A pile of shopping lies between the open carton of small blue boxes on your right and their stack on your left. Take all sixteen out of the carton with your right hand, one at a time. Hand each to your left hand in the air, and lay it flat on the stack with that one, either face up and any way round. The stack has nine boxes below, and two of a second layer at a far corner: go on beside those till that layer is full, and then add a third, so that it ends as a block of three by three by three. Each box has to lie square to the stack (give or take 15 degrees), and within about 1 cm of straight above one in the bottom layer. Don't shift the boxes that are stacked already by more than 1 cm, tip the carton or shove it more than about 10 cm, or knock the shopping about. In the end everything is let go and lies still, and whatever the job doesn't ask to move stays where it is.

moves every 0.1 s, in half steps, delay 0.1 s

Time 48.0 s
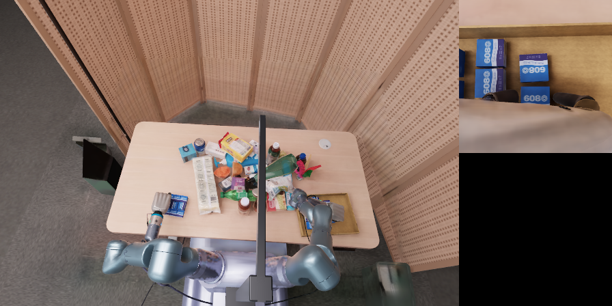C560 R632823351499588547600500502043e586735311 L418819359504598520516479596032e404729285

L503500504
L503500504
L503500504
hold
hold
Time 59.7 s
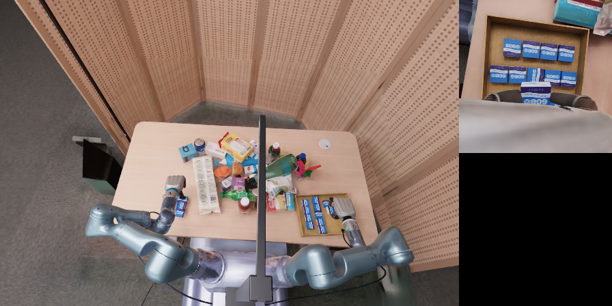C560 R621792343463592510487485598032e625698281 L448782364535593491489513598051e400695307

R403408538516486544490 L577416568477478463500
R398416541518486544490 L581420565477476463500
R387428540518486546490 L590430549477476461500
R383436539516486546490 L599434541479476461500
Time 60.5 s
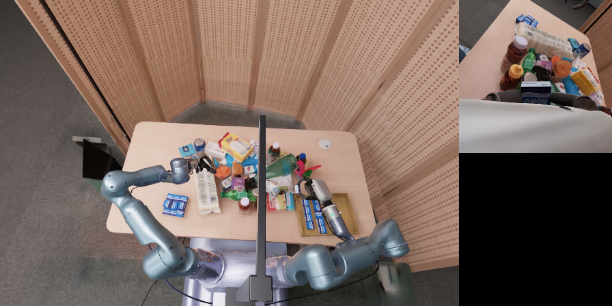C560 R575763358411544514492454588032e623701288 L485757379582555485478555580051e416672323

R368466534517488548490 L600484470479480459500
R367468532517488548490 L597490464479484459500
R375474526516488544490 L595496461480486459500
R384478521516490542490 L591500464480486459500
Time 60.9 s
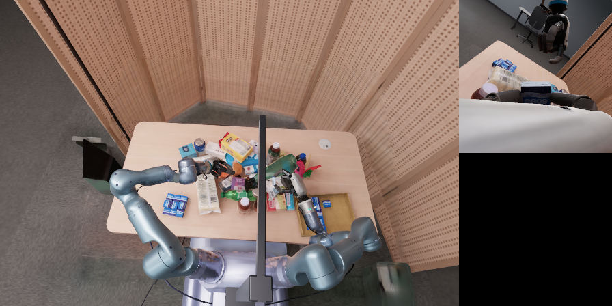C560 R548757365401509509502443582031e614720295 L506753374596525492487572568051e419678327

R403482513511492528490 L576506470488494476500
R418486508507494517490 L565506478496498491500
R446488507504498509490 L549504487
R464492504 L535504492
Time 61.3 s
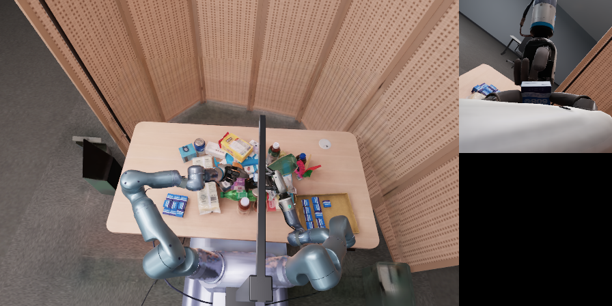C560 R529754367401491504509439579031e602733300 L520753369599510496495578562051e422686331

R485494505 L516504499
R494496501 L504502501
hold
hold
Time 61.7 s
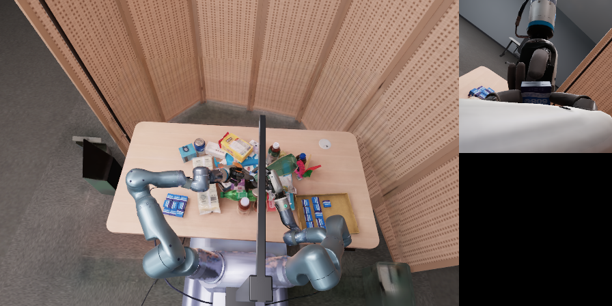C560 R526754368401490504510439579031e600734300 L524754368599510495495578562052e425688332

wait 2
L496500501498500502460
L496500501498500502460
L496500503500500500483
L496502503500500500485
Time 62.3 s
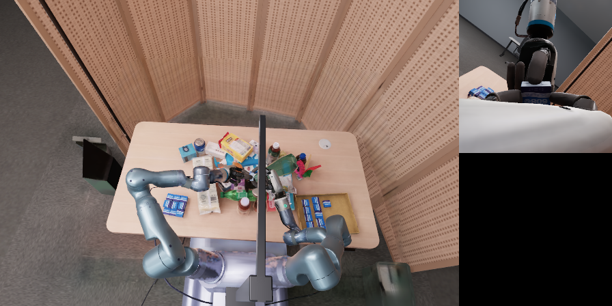C560 R526754368401490504510439579031e600734301 L524753368599510495495578562032e426687333

L496502503500498500485
L496502503500498502485
L494502503
L496502503
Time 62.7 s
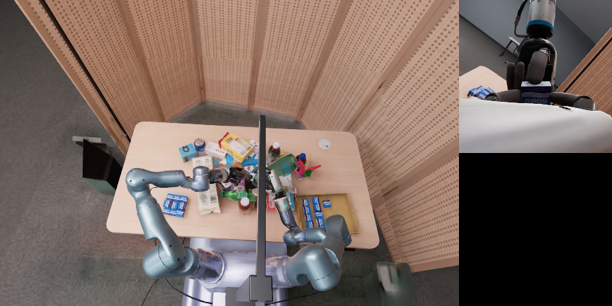C560 R526754368401490504510439579031e600734301 L524753368599510495495578562032e426687333

L496502503
L496502503
R500500500500500500524 L496500503
R500500500500500500524 L496500503
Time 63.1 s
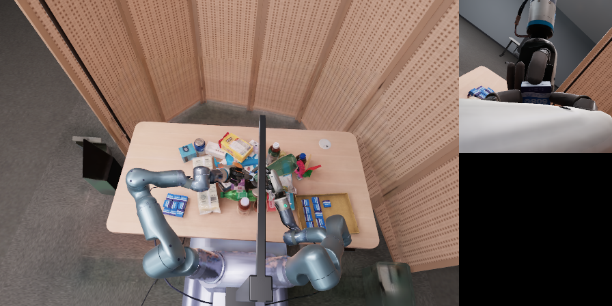C560 R526754368401490504510439579031e600734301 L524753368599510495495578562032e426687333

R500500500500500500512
R500504502500500498505 L507496495
L507496495
L505498495
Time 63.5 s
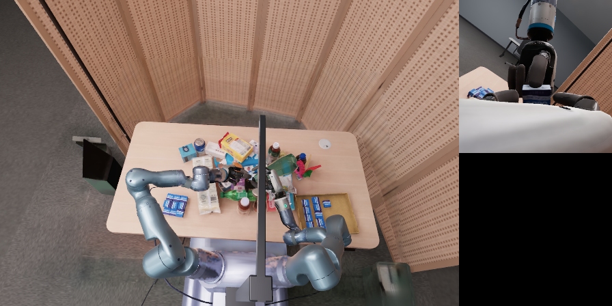C560 R526753368401489504510439578042e600734301 L523754369599511496493578562032e425687332

L504498497
R522504500499502496500 L480496502502502502490
R542506499497502494500 L456496504505504505490
R581510496492506479500 L414500517518508519490
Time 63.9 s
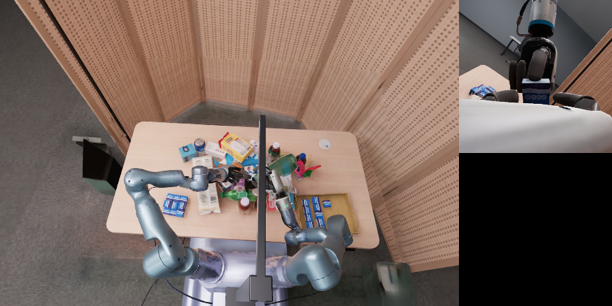C560 R529754368400491505509439579043e602731300 L521753368599512494494577563032e424685331

R608514491487510464500 L389502526528514532490
R631516493486514454500 L373508531533514539490
R632520491483512452500 L369510529534514541490
R634524490483512452500 L368520521532516541490
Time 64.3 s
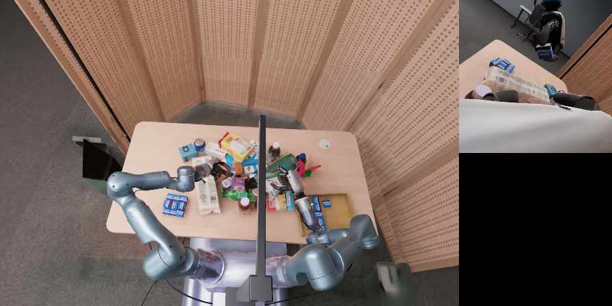C560 R551757366402519511499445583043e616715295 L499754373593536488487561578032e415678324

R634528490483514450500 L367524517532516541490
R632532489483514452500 L366536501530516543490
R630536489483512452500 L366542489530516543490
R628542487483512452500 L369552472530516543490
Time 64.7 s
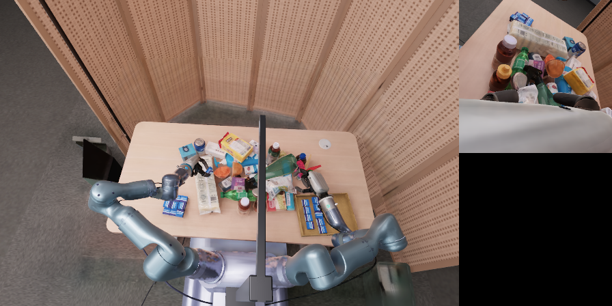C560 R579763365417553515489457590043e623696290 L473759375576564489483535592032e406676314

R628546489483512452500 L371558462530516543490
R622556489483514452500 L383568446528518542490
R618562489483514450500 L389576436526516542490
R606574489484512454500 L402586428524516542490
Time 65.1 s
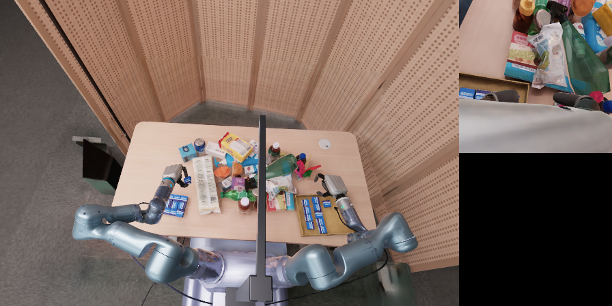C560 R605773363444581514484473595043e623688289 L448771368550586498490508599032e396687298

R600582492484512454500 L411592424524516542490
R580600492484512454500 L426604426523516541490
R566610494484514456500 L436614426523518541490
R537606493486512466500 L459610442518516535490
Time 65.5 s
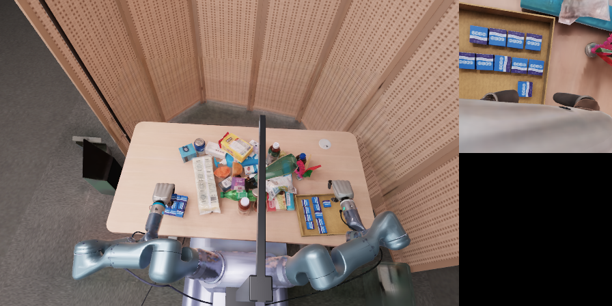C560 R626792361479597507486490598043e622695292 L431790354522597511504488599032e393705278

R517594495489510472500 L476602458516514532490
R504568497493508481500 L493570481512510520490
R496548499496506491500 L498552490506506513490
R501520504499502494500 L500522498505504505490
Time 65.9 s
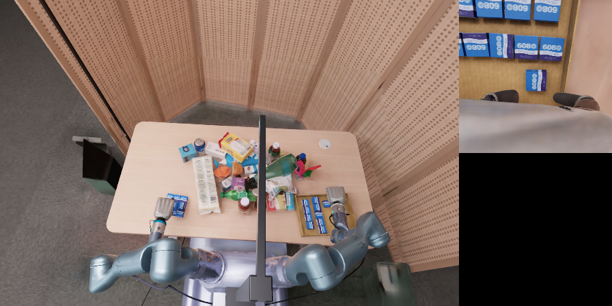C560 R630809360498600500491500600043e618709296 L426808347505598519516480597032e399721272

R498506502 L502508498
R500500502
hold
hold
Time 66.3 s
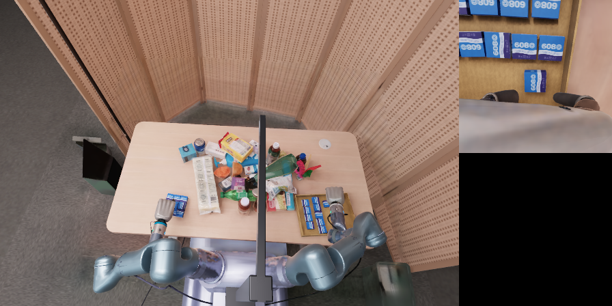C560 R630810361500600500491500600043e617713296 L426810347504598521517479596032e400724272

hold
R500518500 L500512500
R500536500 L500524500
R497552494 L502534500
R497556494 L502540502
R496542491 L504530501
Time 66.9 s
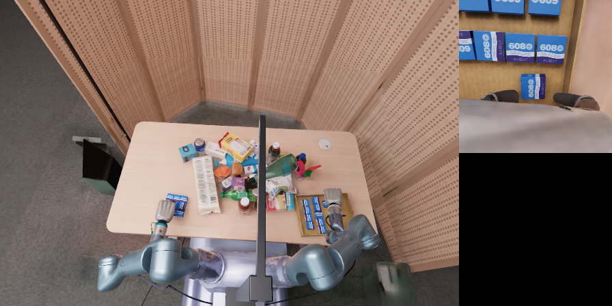C560 R630816361500600500491500600043e615718296 L426814347504598521517479596032e402727272

R498528486 L504518501
R502514489 L505508503
R500516486 L507506505
R500514486 L505502503
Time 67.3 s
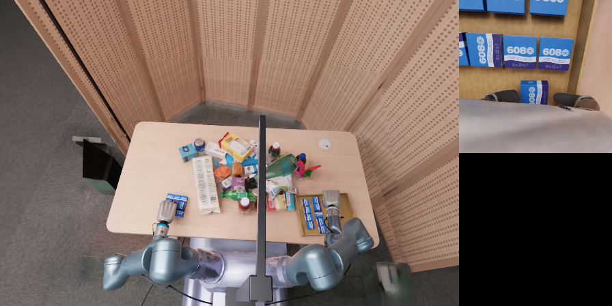C560 R630821361500600502491498600043e612724295 L427818347504598521517479596032e405730273

R500514486
R500514486
R500514486
R500514486
R500514486
R500514486
R500514486
R500508486
R500504486
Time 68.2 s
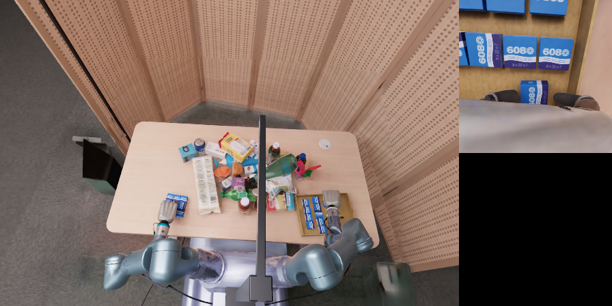C560 R630821361501600502491498600043e612724295 L427819348503598521517479596032e405731274

R500504488
R503502493
R503506491
R501508492
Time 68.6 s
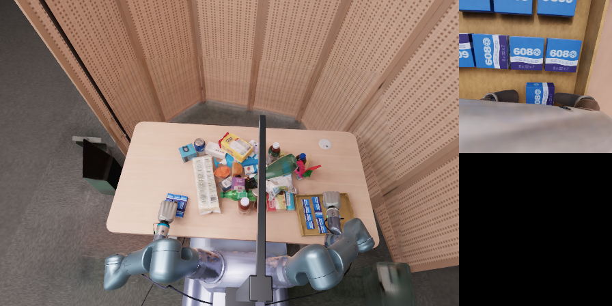C560 R630822359500600500491500600043e613724295 L427819348503598521517479596032e405731274

R501508492
R499504496
hold
hold
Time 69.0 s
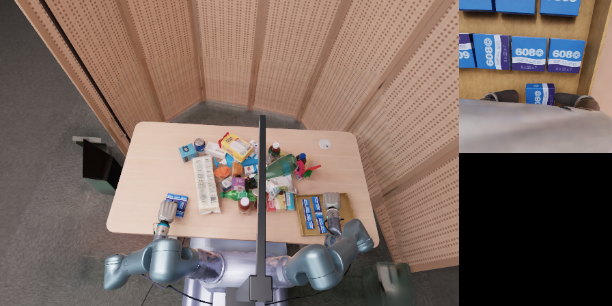C560 R630823359500600500491500600043e612724294 L427819348504598521517479596032e405731274

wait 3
R500502498500500500465 L500500500500498500532
R500502498500500500465 L500498500500498500532
R500500498500500500486 L502480500497498496517
R500500500500500500486 L502460502497498492505
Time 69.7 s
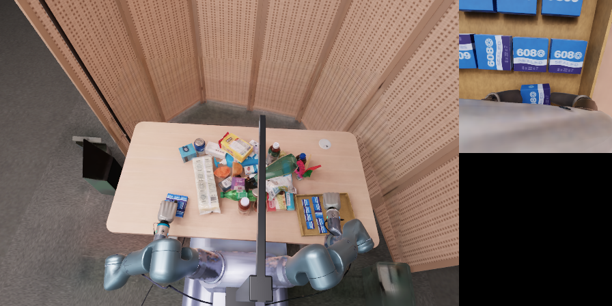C560 R630823358500600500491500600031e613724294 L428818348504598520517479596050e404729274

R500478500500500500486 L504426511491490481500
R500456500 L509404517483484473500
R494412509509496519490 L524388532480482465500
R484386511515492538490 L534388541477482463500
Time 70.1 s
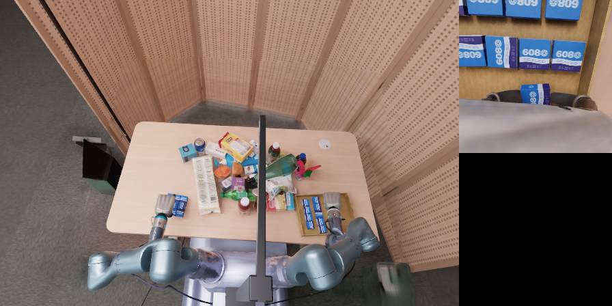C560 R629817357496600500491500600031e616718294 L430802350518598512505486599051e397716275

R473374509517488540490 L552390552479484461500
R452378504516486542490 L560398554477484461500
R432388508516486544490 L575406556477486461500
R425394511516486542490 L583410556477486461500
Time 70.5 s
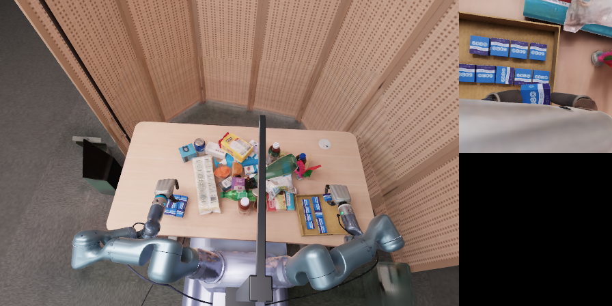C560 R620792359463592510487484598031e622699291 L440781360544590500490504599051e393696288

R404408511516486544490 L592420549475486464500
R397414514518486544490 L597426546475486464500
R387428514516486546490 L606436538475486462500
R385434514518488546490 L606442534475486464500
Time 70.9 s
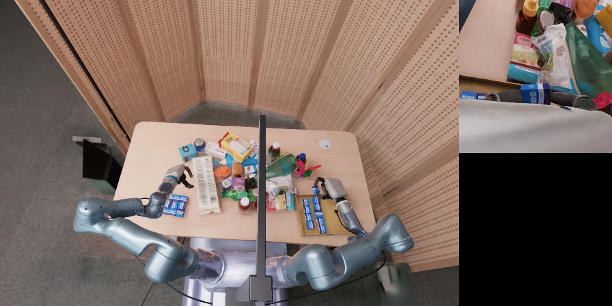C560 R600774361433573514486469594031e623693289 L459766369568573492482527595051e400678305

R377444514517488548490 L611450521473486462500
R373450514517488548490 L616454514473486462500
R371458515517488548490 L616466504473486462500
R366460514517486550490 L617472497471484462500
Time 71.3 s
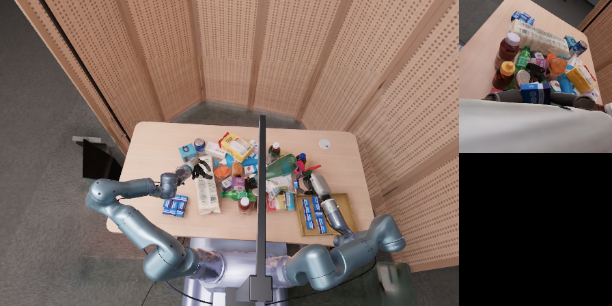C560 R574763364411544515492454588031e622701291 L481757373586549489482550585051e410670316

R368466513517488548490 L618482487469484463500
R368470513519488547490 L619486483471486462500
R376476510516488546490 L610494478472488466500
R384478508516490542490 L604498480472488468500
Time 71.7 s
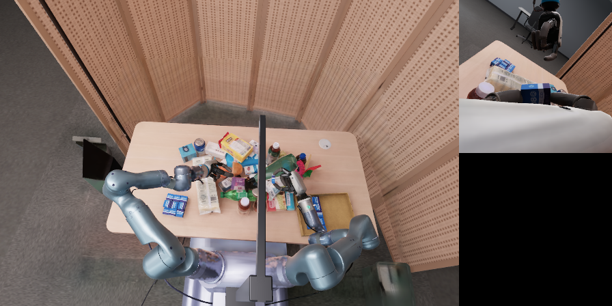C560 R547757367401509509503443582031e613720296 L504753372597522493489571570051e418674325

R406482507511494528490 L586502483482492481500
R423486503507496517490 L571504485495500495500
R450490505503498508490 L551502491
R464492504 L537502493
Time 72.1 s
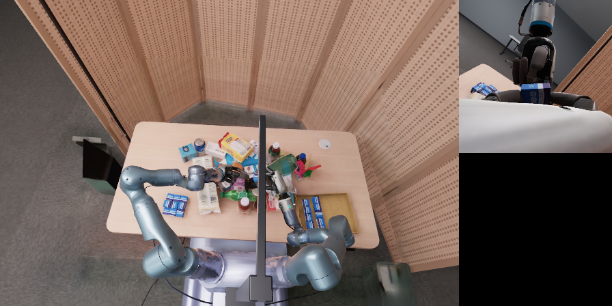C560 R529755367401491505510439579031e601733300 L520753369599510496494578562051e425680331

R484494503 L518504497
R494496501 L506502499
hold
hold
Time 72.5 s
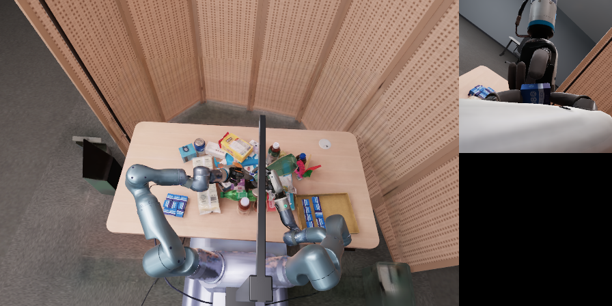C560 R526754368401490505510439579031e600734301 L523754368599510495495578562051e428681333

hold
hold
L504500499500500500460
L504500499500500500460
L504500499500500500484
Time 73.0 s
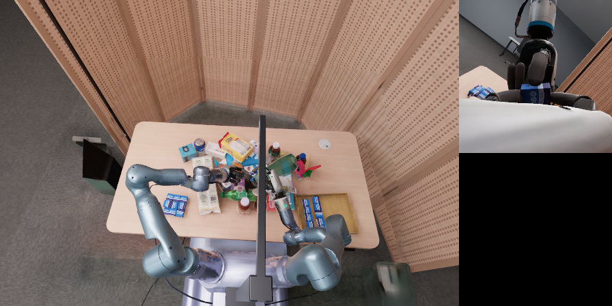C560 R526754368401490505510439578031e600734301 L524754368599511495494578562033e428681333

L504498499500500500484
L502498500500500498485
hold
hold
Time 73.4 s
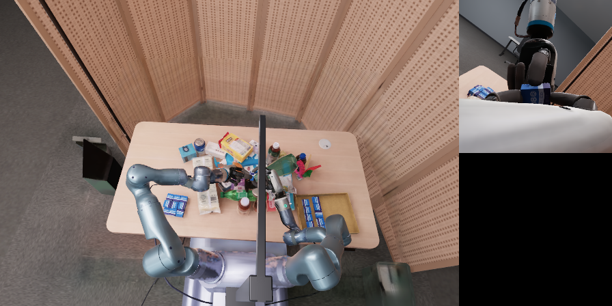C560 R526754368401490505510439578031e600734301 L524754369599511496494578562033e428681333

hold
hold
R498500498500500500524
R498500498500500500524
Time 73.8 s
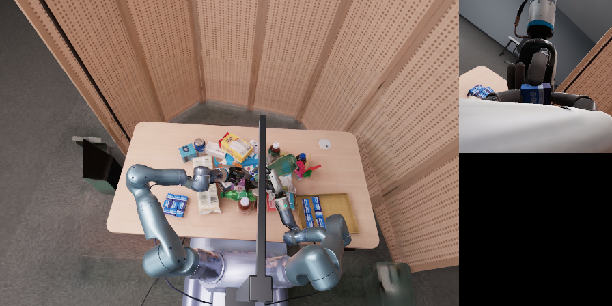C560 R526754368401490505510439578032e600734301 L524754369599510496495578562033e428681333

R498500498500500500512
R502502500500500500505
R502500500
hold
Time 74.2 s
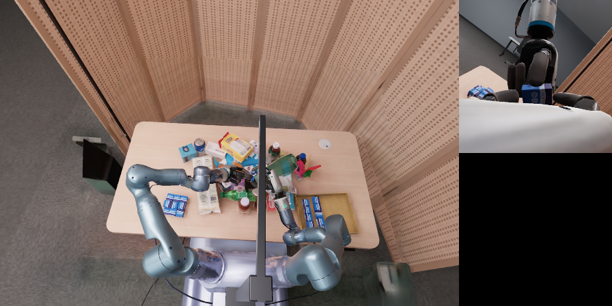C560 R526754368401490504510439578042e600734301 L524753368599510495495578562033e427681333

hold
R523504502498502498500 L482500501500500502490
R543506503495504497500 L464498502501500504490
R575510513480520491500 L430498506509506515490
R597514519465532484500 L408498508517514525490
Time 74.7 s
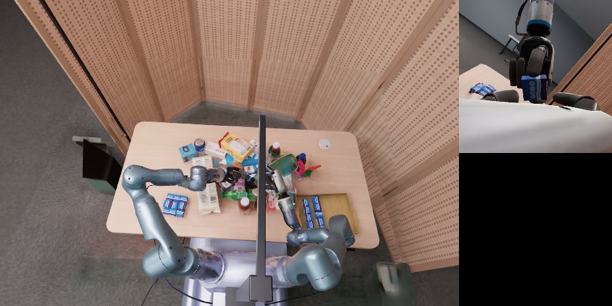C560 R532754368401492508511441580042e604731299 L519753368599513494494577563033e425679331

R612514525458538483500 L389500514520514533490
R612516527456538483500 L382502513522514535490
R611520521457538485500 L377508508525516536490
R614522514458540483500 L377514504525518536490
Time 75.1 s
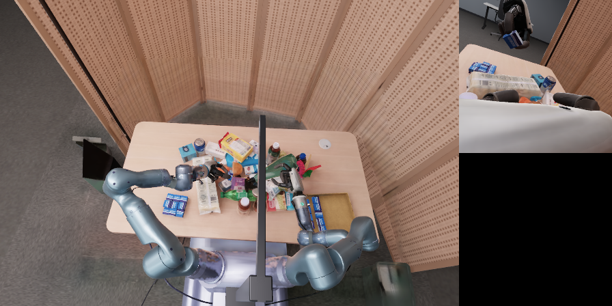C560 R554758373407512534527464589042e616717295 L497755370592537486485564575033e417669323

R612526502458540483500 L378520499525518536490
R611526495458540483500 L379522495524518534490
R604530480458538483500 L382528486524520534490
R600532468458538483500 L383534482525518536490
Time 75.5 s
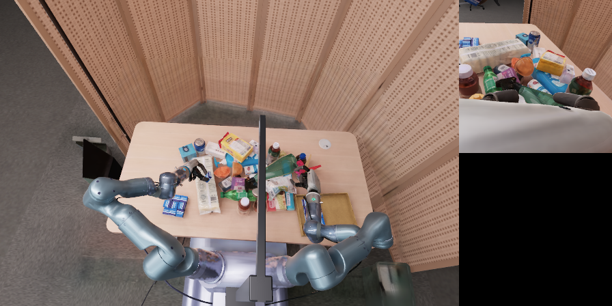C560 R577764373423538550549486586042e620705295 L472759369577562483483545587033e409666313

R593538453458540483500 L386542478525518536490
R588540444460540483500e489490520 L388546473524518534490
R576546434460538483500e486506523 L392554466524518534490
R569548431460540483500 L398560461524518534490
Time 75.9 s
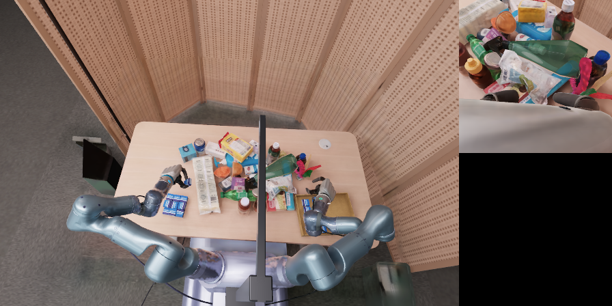C560 R596772362445564554571501571042e618700300 L449767365556582488487524596033e400672301

R562552426458540481500 L405566458524518532490
R555554423458538481500 L409574457524518534490
R547560421458538483500 L419580457524516532490
R543564421458538483500 L431584457524516530490
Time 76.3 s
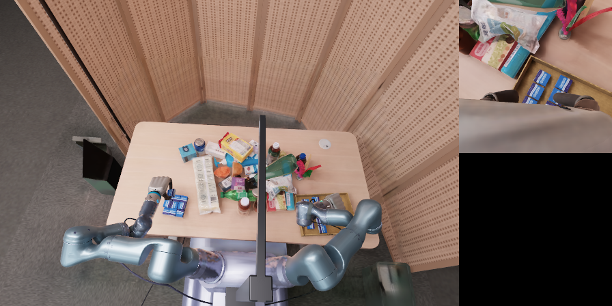C560 R610783347470585543588508546042e612705306 L429781357532595498497503600033e392689283

R533574425458538481500 L444592461524516530490
R528580428460538481500 L455600463524516530490
R515582445463534484500e425556538 L473590476521514525490
R509580462467530486500e411556536 L487578484518514523490
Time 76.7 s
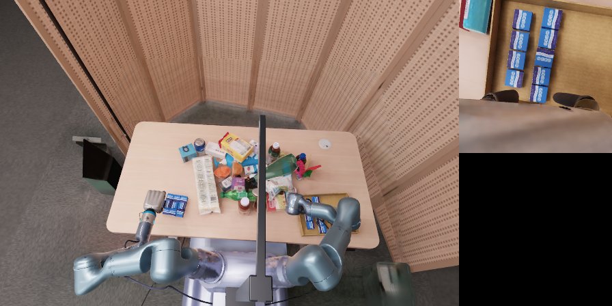C560 R618799331492598520598504518043e602717312 L418799350513598513509486599033e394709270

R499562484480518491500 L497554496513510516490
R495546493489510496500 L504540499508506509490
R498522500496504499500 L505516505505502503490
R496508501 L502504502
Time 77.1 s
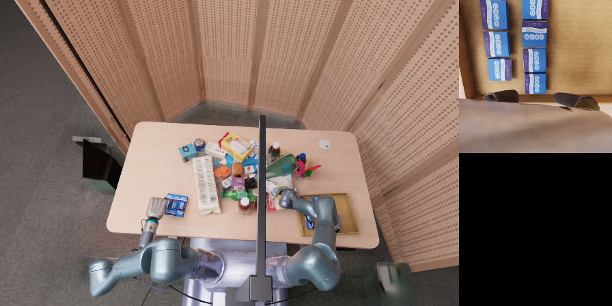C560 R619810327500600507600500505043e589726316 L417810349504598520516480597033e399721269

hold
hold
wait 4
R502516500 L500510502
R502534500 L500524502
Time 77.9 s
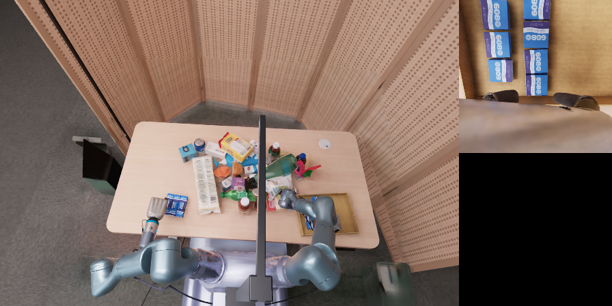C560 R619811328500600507600500505043e587727316 L417810349504598520516480597033e400722269

R498550500 L502536500
R496554503 L504542499
R496540503 L506532501
R496526503 L508522501
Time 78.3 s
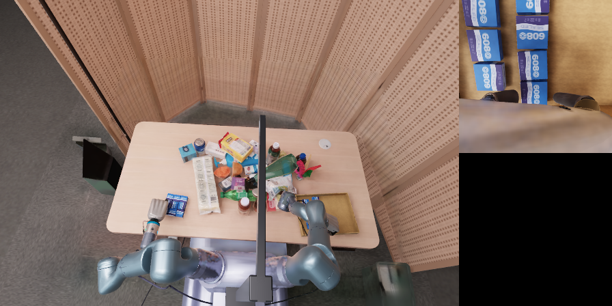C560 R619820327500600507600500504043e582733315 L416816349503598520516480597033e402727271

R501512504 L509512503
R498508502 L509508503
R500504502 L505504503
hold
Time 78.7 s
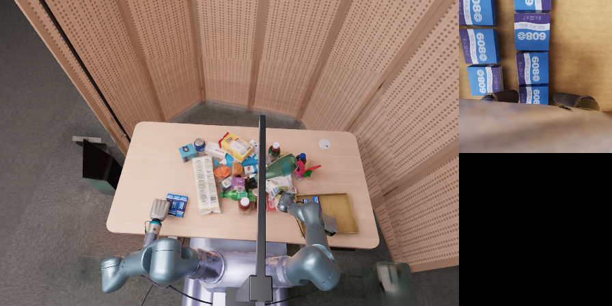C560 R619823327500600507600500504043e579735314 L418818350504598520517479596033e404729272

hold
hold
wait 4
R498500500500500500466 L500498500500500500531
R498500500500500500466 L500498500500500500531
